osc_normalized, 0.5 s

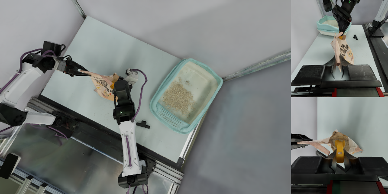R 374 21 227, 51 55 -66, 19 -82 -54, 21. L 362 188 252, 17 -98 -11, -98 -16 -10, 11. Camera 313 -176 907, 11 4 -99, 44 -90 1

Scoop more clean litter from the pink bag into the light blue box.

[0.017, 0.005, 0.023, 0.032, -0.042, 0.010, 1.00, 0.000, 0.000, 0.000, 0.000, 0.000, 0.008, 1.00]
